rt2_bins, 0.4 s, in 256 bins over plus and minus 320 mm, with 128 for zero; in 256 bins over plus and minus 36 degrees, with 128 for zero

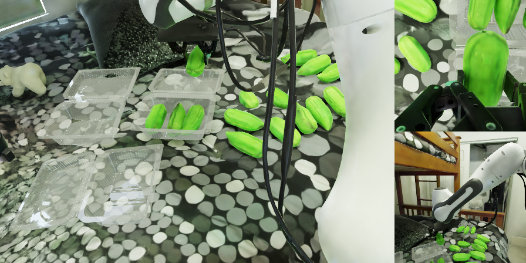R 627 348 180, 18 -1 -98, 2 100 -1, 50. Camera -250 176 724, 72 16 -67, 13 -99 -10

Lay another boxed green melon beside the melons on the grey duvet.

0 144 111 127 128 125 129 227
